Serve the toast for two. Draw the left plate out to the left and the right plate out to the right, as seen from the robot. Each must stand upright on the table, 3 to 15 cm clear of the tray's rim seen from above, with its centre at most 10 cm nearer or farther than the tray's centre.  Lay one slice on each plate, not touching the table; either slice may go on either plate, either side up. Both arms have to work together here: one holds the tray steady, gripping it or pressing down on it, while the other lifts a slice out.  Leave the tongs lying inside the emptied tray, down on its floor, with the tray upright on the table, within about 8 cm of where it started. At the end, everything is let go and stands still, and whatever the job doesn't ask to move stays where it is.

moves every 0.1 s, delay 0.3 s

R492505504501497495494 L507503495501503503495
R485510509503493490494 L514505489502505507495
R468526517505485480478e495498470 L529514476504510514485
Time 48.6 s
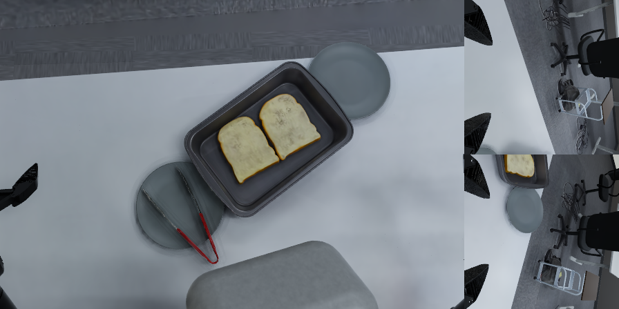C576 R622724313468558575592499540093e588719212 L399727308529559575593500464093e429716199

R458539523507480472481e503494460 L541522467505514520487
R448553521506476468467 L550531460505516522477e528471422
R447557522506475466476 L552533458505518523483e518456419
R447559522506474466468e531487485 L555538453504520524476
R448559522506474466478e538487498 L555539454504519524483
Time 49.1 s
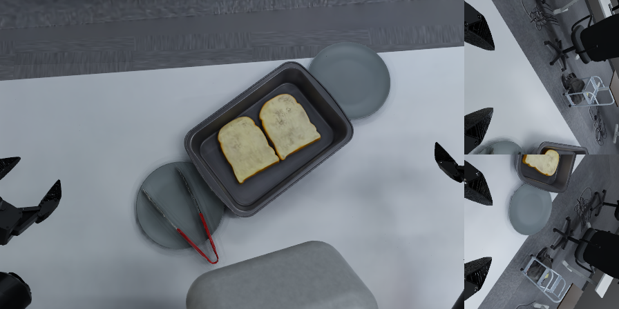C576 R610734322473560575574463556072e588718202 L412732300526560576583526451078e440713182

R453561518506475466486 L555539455504518523476e504447452
R455559517506476468495 L554539456505519522483e494447461
R470544512504482477500 L557541454504521523485
R481530507502488486500 L554542456504519523492
R494514504501495493500 L550540462504517520500e500475487
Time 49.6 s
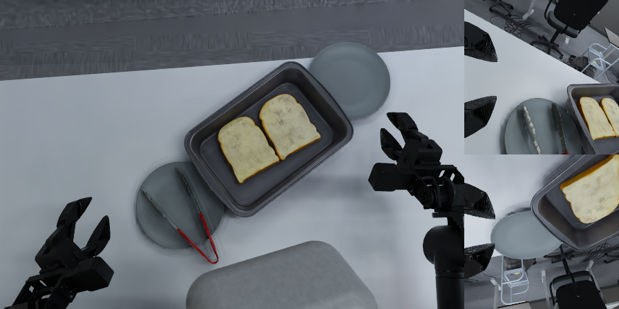C576 R587762334481564575508425566036e599713199 L437748281521562575542564436046e448691152

R497504501 L546539466504516519500e492482492
L535531474503513514500
L524523483502508507500
L508511493501503504500e489500502
L503504498e488500501
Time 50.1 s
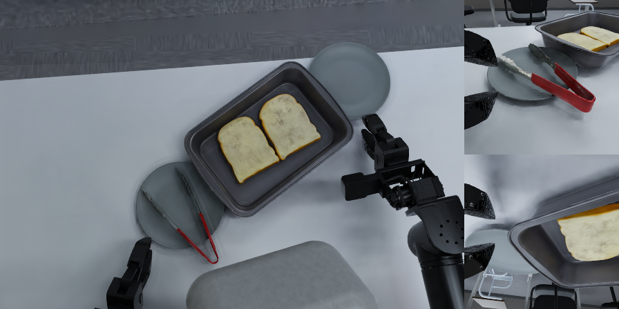C576 R580772336482565574485424563036e601713204 L459768263519564575491577437035e448677144

L503500500
hold
hold
hold
R499509503 L503508504
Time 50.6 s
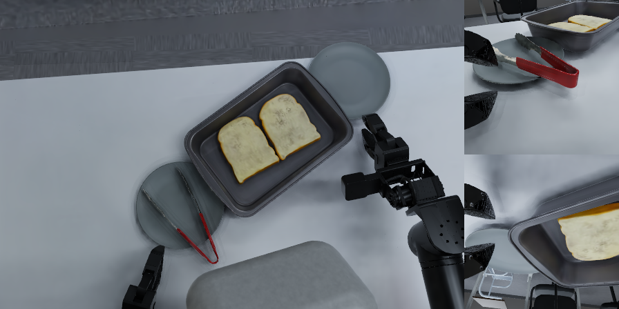C576 R580772336482565574485424563036e601713204 L463772260519564575484577438035e446677144

R498517506 L505516508
R496516509 L506515512e484518512
R495510513 L505509515e477516513
R495504516 L509504516
R494502517 L508502518
R496503509500500501486 L503503510500500500486e484509510
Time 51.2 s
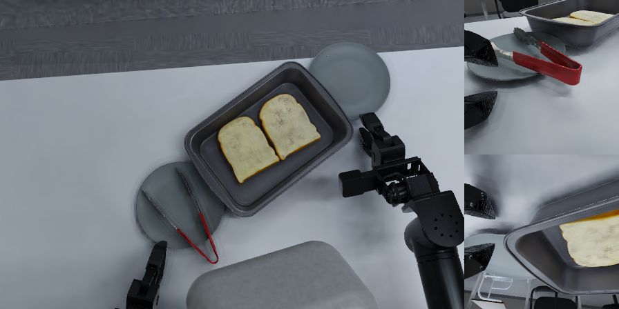C576 R580777339482565574485424563036e600714207 L464777264518564574484577438035e443682147

R498505500500500501486 L500505501500500500486e480502508
R499506495500500500477 L502506495500501500477
R499507495500500500483 L501505496500501499483
R499505497500500500480 L500503498500500500480e490500503
R499503498499500500487 L500500500500500500488e489500504
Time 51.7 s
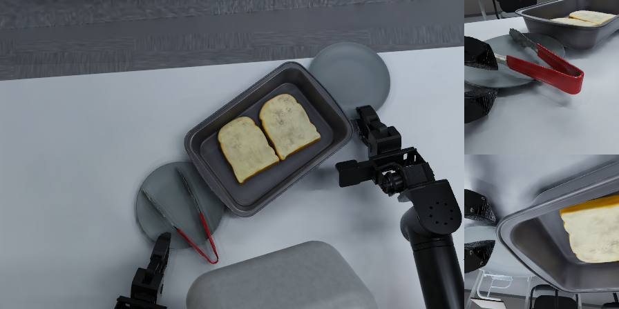C576 R579778344482564574485423563023e599715212 L466778268518564575484577438022e436687152

R499502498499500500494 L502500500500501500493
R499502498500500500494 L501501500500501500493
R499502498500500500494 L501501500500500500493
R499502498
R499502498
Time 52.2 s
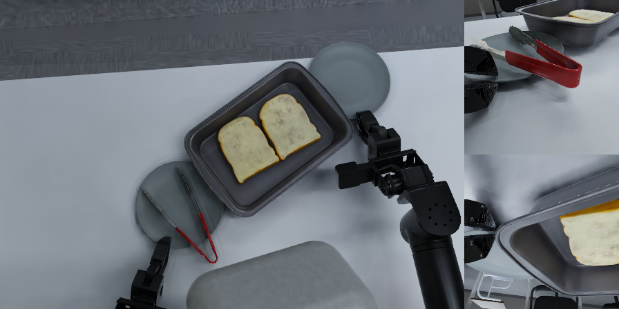C576 R579779343482564575485423562007e599715211 L466779268519564575484577438008e433686153

R499502498
R499502499
R499502499
R499502499
R499502499
R499502499
R499501499
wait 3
R503500497 L497498502
R508498495 L493496504
R520498490 L482497511
R530498487 L473498516
R538498485 L464500520
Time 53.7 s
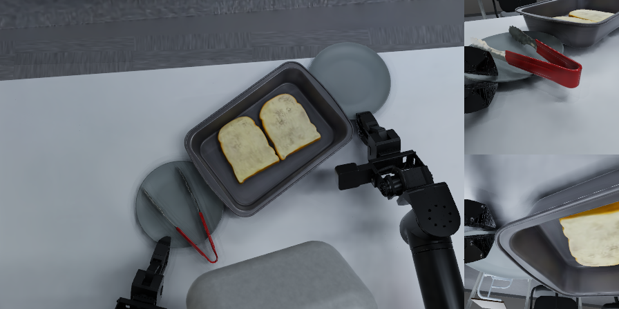C576 R579779343482564575485423562007e600715210 L466779268519564575484577438008e432687153

R542498484 L462501520e474503516
R543498483 L460502521e474502517
R543498483 L460502521
R543498484 L461502520
R543498484 L461502520
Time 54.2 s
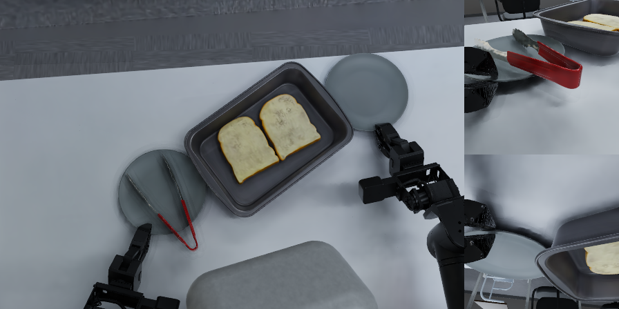C576 R592779335481564574485423562007e607711205 L453778276520563575485577439007e424688158

R543498484 L462501521
R543498483 L460501521
R541497484 L462502519
R538497486 L464502517
R529497491 L474502512
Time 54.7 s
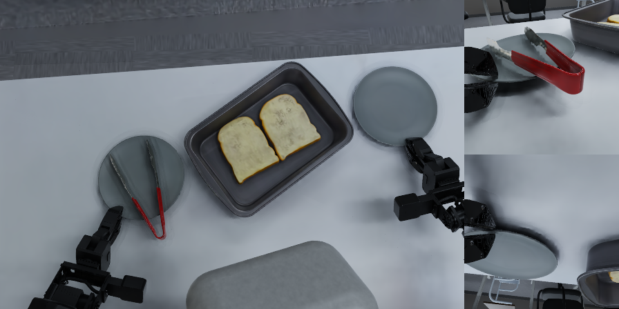C576 R608779327481564574485423562007e614705200 L438778285520563575485577439007e415689165

R521497495 L480503508
R512497499 L489503502
R507497501 L492503500
R505497502 L495503498
R505497502 L496503498
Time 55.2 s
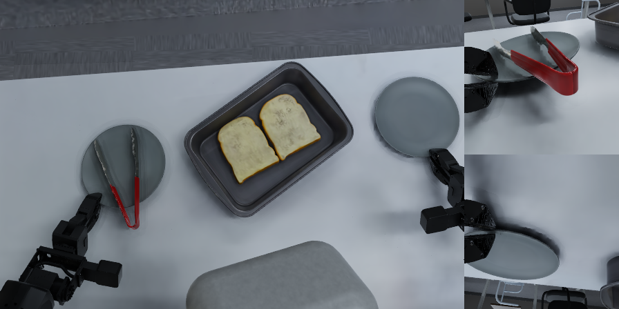C576 R621779320481565574485424563007e620699198 L425777293520563575484578439007e408689172

R505497502 L496503498
R505497503 L496503498
R504497503 L496503498
R503498502 L497503498
R502498502 L497503498
R501498502 L497503498
R500498502 L497503498
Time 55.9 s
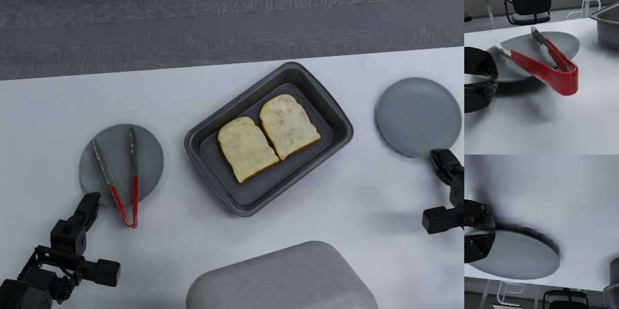C576 R623779320482565574485424563007e620699197 L424777293520563575484578439007e408689172

L497503498
L497503498
L497503498
L494503497499498502494
L491503496500496504494
L488502494501491507494
L486502492502488508494
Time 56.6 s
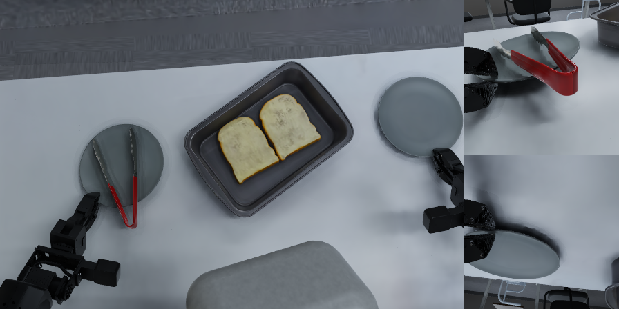C576 R623779320482564574485424563007e620699198 L424777293519563575484578439007e408689172

L492502492501490506494
L495502494500494504494
L498501497500497502494
L499501498
hold
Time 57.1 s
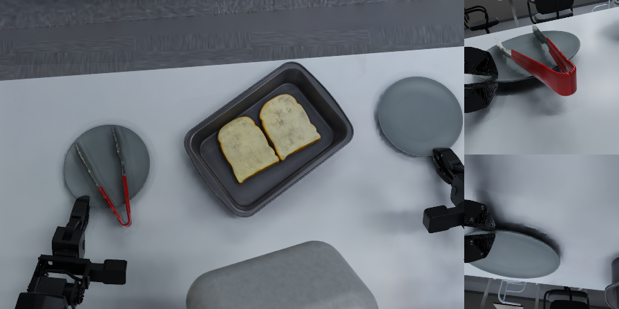C576 R623778321482564575485423563006e620699198 L418778291500563578484577438007e416692167

hold
hold
R500499500500500501514 L501500499500500500514
R500498500500500501509 L501499499500500500509
R501497500500500500523 L501497501500500499521
R501497500500500500517 L501494503501500500516
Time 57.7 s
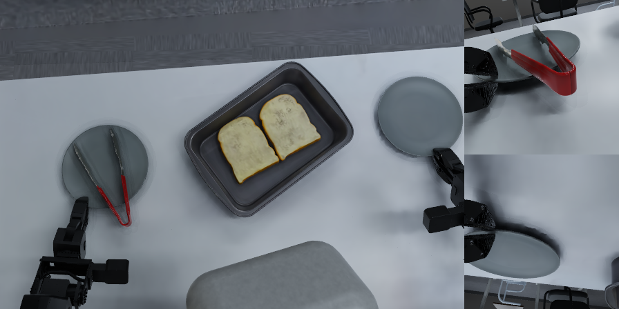C576 R623778321482564574485423563007e620699197 L417778291498563578484577438007e417692166

R503496490500500500516 L498493493501501500516
R506496480500500500508 L495494482501501500509
R506488478500500500505 L495485481500500500506
R505479481 L497475486
R482474494493496500510 L518469509497498491500
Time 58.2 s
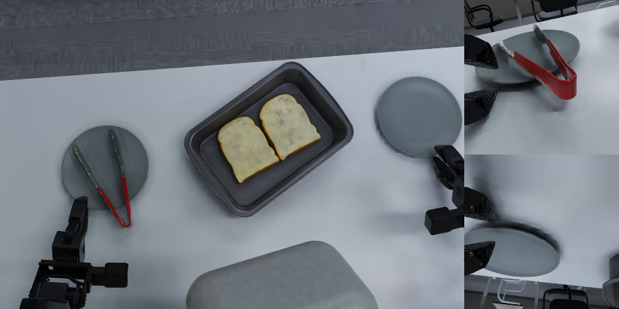C576 R623777319482564575485423562031e621698196 L416777288498563578484576438030e417690165

R460475503486491500510 L537471526492496483500
R440473515484487501518 L553468545492495479506
R432479517482487501514 L560471551491494478506
R426483519482486501520 L565474554491494477508
R425485519482485501514 L566476554491494476505
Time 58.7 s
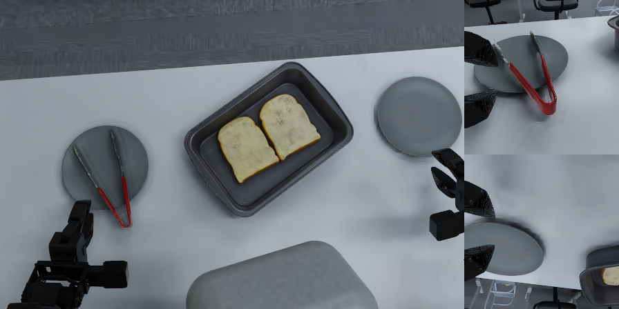C576 R614767314477575562480434572043e623694194 L424769287505572569500569428035e417689164

R425487520482486501520 L566478554491494476506
R425489521482486501514 L566481554490494476505
R425493521482486502514 L566484553490494476506
R425494521482486502508 L565485553490494476500
R429500520482487502505 L564489552489493476500
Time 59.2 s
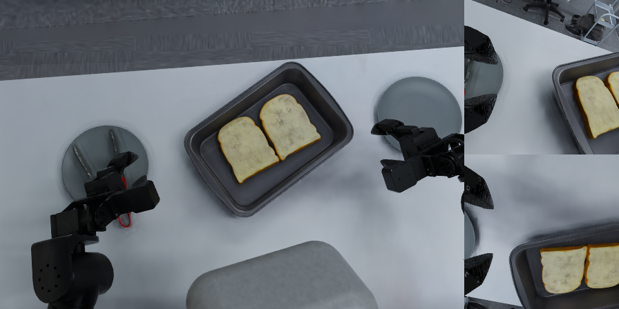C576 R579762319466591525462463585069e623698221 L455762309529579553534544417044e426711190

R434504519483488501500 L563491552488493477500e530503570
R455508513488492500500 L560496548489494478500e525496563
R471509509492495501500e479485535 L553499546490494481500
R489507504496498500500e497486519 L538505533492495485500
R499503502 L524505524495496490500
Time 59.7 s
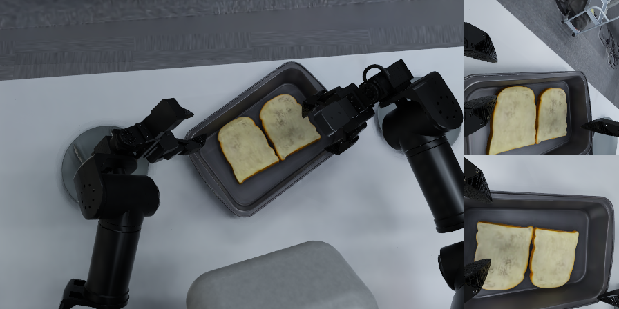C576 R545763327463592487443489582080e602702255 L487759333557572541555504417048e444720223

R502501500 L507504513498498496500e496495513
L502498508e490497507
L494498505
L497497504
L498497504
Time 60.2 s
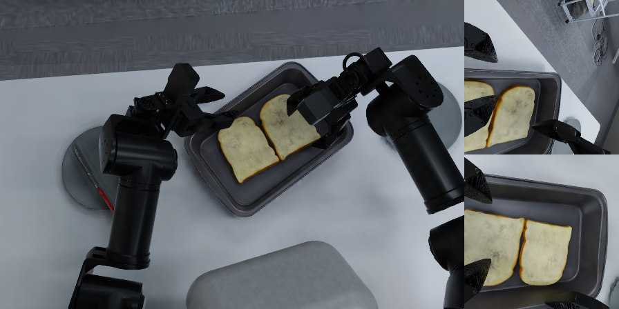C576 R540765328464591481441493580080e597698263 L502762344568563536558483420048e452718238

L498497504
L499497503
L499498502
L499499501
hold
hold
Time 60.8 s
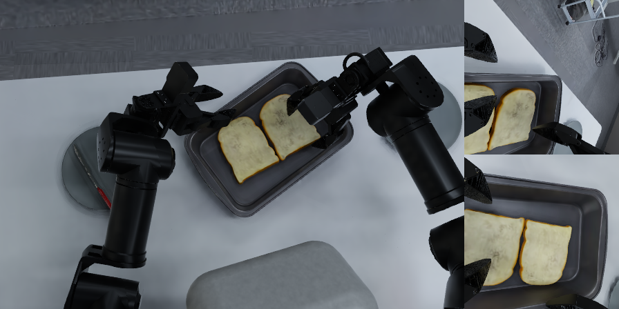C576 R540765328464591481441493580080e597698263 L501762344568564537559484420048e451718238

hold
R500516500 L501512500
R501532500 L501525500
R502536498 L501532497499499500491
R501530499 L501530497499499500491e488499500
R499519503504500503500 L501517497499500499460e482498503
R497512504509499507500 L496509498499501501460
R495503509513500509500 L499501500500501501467
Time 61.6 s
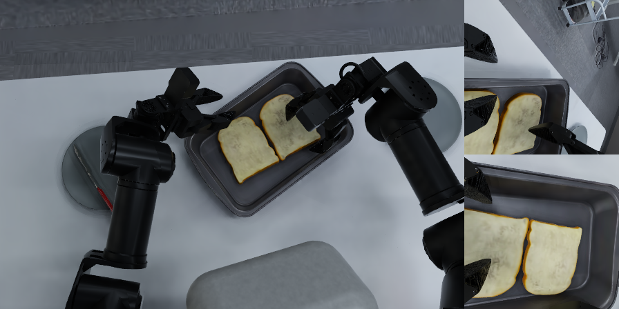C576 R540776328463591481441493580080e595699263 L502769345567563539559485421045e451718238

R491496514514500510500 L499501500500500501486
R496496506509500506500 L499502500500500501486e487497503
R504500497 L499502500500500501486e484496504
R504501495 L498501500
hold
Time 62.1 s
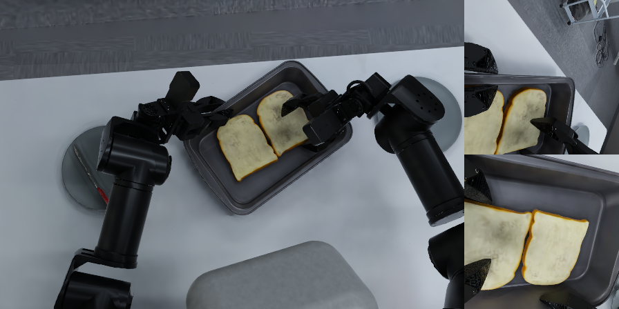C576 R537779332451587497443470577080e598701260 L502772345568563538559484421015e446717238

hold
hold
hold
hold
hold
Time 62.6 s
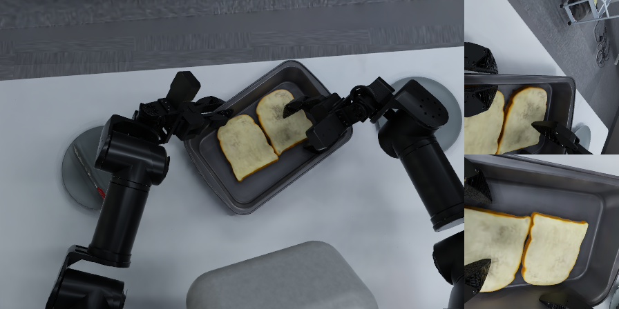C576 R538779331451587499443469576080e600701257 L502773345567564537559485420015e443716239

hold
hold
R501502500
R500504500
R500504500
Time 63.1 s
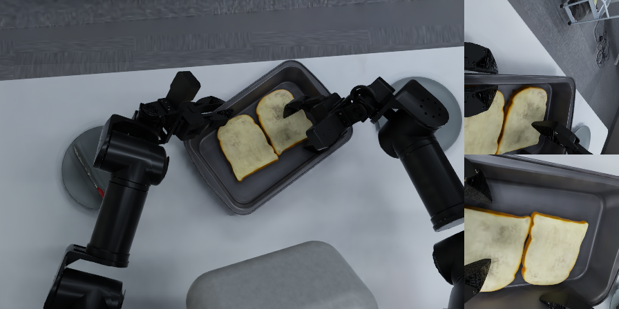C576 R538779331450587499444469576080e600701258 L502773345567564538559485421015e443716239

R500504499
R500505499
R500505499
R500500500
hold
hold
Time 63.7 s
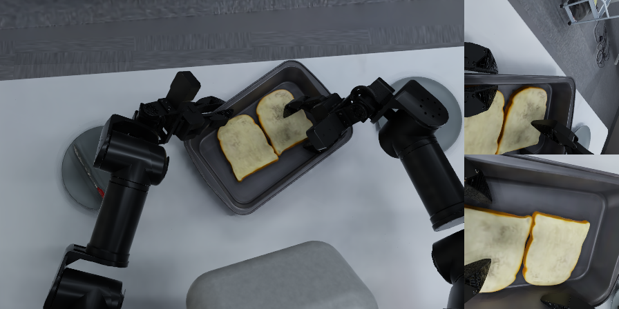C576 R538779332450587499444468576080e599701258 L502773345567564538559485421015e443716239

hold
hold
R497500503502500502500
R495499506504501503500
R495498508507501505500
R495497507509500507500
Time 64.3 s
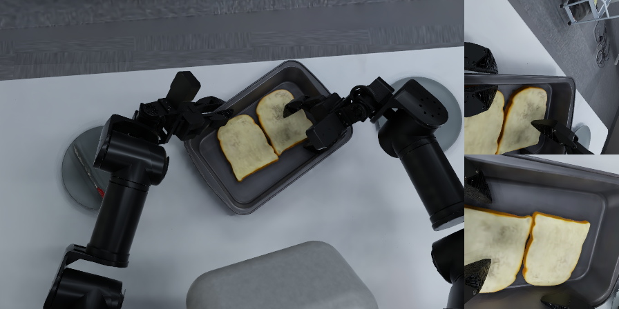C576 R538779332450587499444468576080e599701258 L502773345567564538559485421015e443716239

R495498507506500505500
R495499508504501503500
R496500506
R498501502
R498495501501500501500
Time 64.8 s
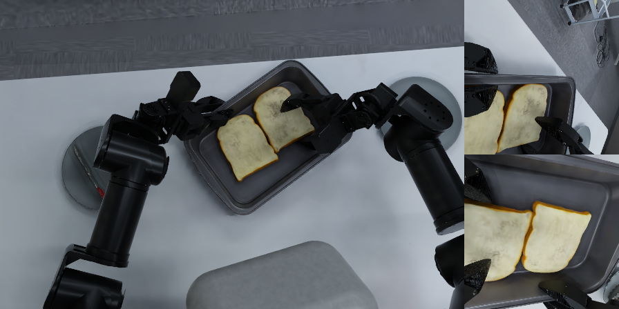C576 R535778336443582509447455572081e601702256 L502773345567564538559485421015e443716239

R498488501502500502500
R498481502505500504500
R499478503507500505500
R498476502509500507500
R497474502510500508500
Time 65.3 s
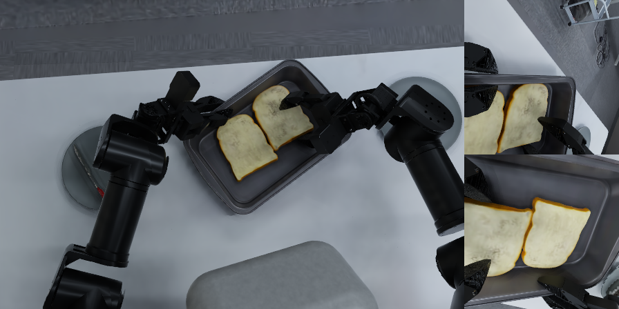C576 R534775336441580511448452571081e602702255 L501773345567564538559485421015e443716239

R498475502511501508500
R497475503511500508500
R497476503510500508500
R497476505510500508500
R499489504508500506486
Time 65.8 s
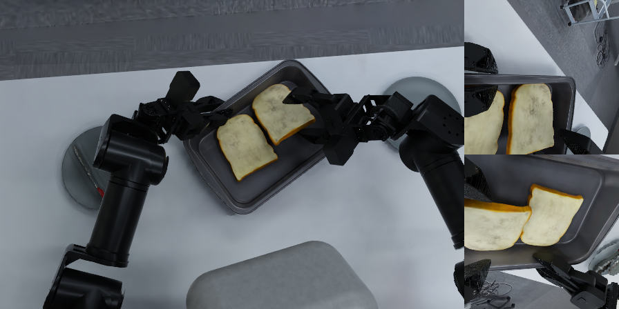C576 R533764337432570524455435562081e608702248 L501773345567564538559485421015e443716239

R501501503505501504486
R502508502504501503475
R501507502504500503481
R501507502504500504475
R500507502504500504482
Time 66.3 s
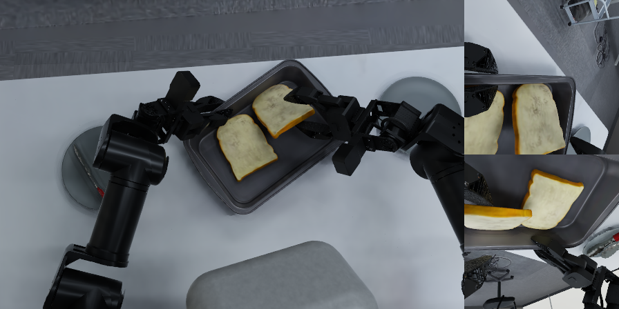C576 R533758339426559532462424552072e611702245 L501773345567564538559485421015e443716239

R501506500502500502470
R502504498500500501478
R502503497500500501470
R503505496500501500480e499503495
R502503498500501500488
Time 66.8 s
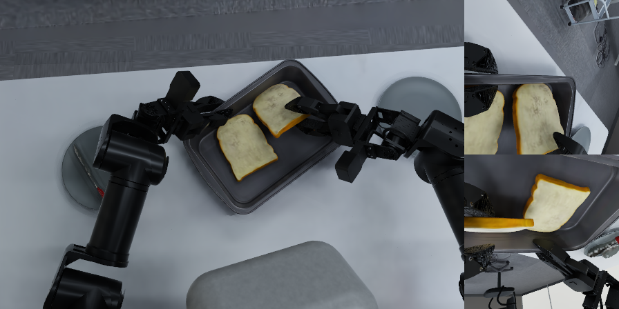C576 R534762339423554535465419548032e610703245 L501773345567564538559485421015e443716239

hold
hold
hold
R499491500
R499484500
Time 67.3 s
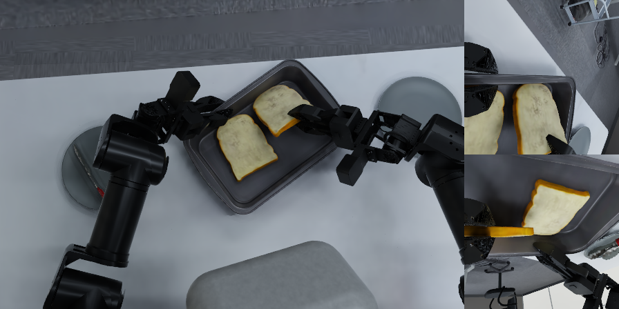C576 R535764338424554536465419548009e610703243 L501773345567564538559485421015e442716239

R500471501
R501464501 Le491497502
R505462501501502501500 Le489497503
R510465501501505501500
R532476500501515500500
R551485499501523500500
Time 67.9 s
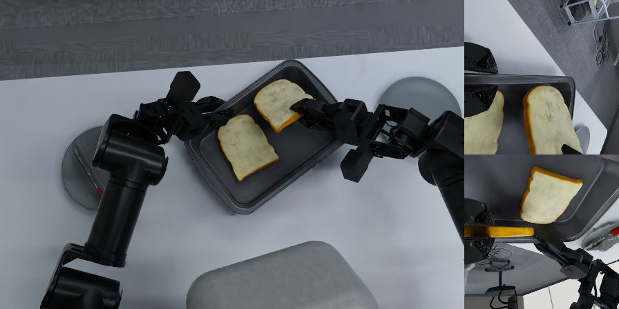C576 R535753338424554536466420549009e614702239 L502773345568563538559484421015e441716239

R561495495500526500500
R561497495500527501500e503502444 Le489496503
R562501495500527500500e494506449 L499499500500500500514e488496503
R563502496500528501500 L499499500500500500511
R563503498500528501500 L500497501500500500534
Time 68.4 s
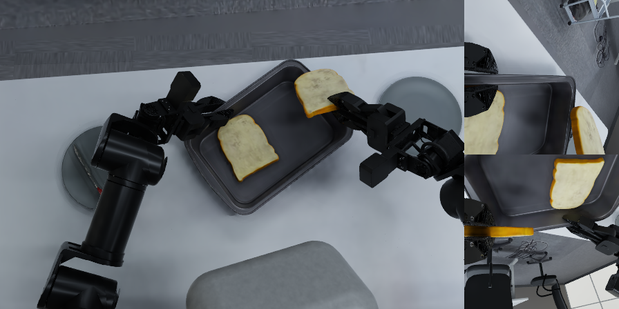C576 R557744340441554561484419556010e622700221 L502773345568563538559484421015e440715240

R561504498500527501500 L502495501500500499528
R561507498500527501500 L503480501501500499520
R561509498501528500500 L503465501501500499508
R555512499501526500500 L490463493500493500506e485500491
R549514499501524501500 L476470486498486501505e486504478
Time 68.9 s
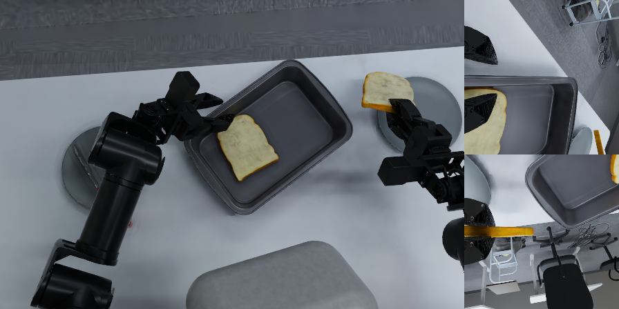C576 R590746340478554581514419557010e616704202 L501772344567565537559485421045e438715240

R534513501500517501500 L458483472497478504510
R518512501500510501500 L449488465496473504508
R507505502501505500500 L446494458495471504513
R502501501e493504501 L445495461496471504510
R499498502 L448499460496471504514
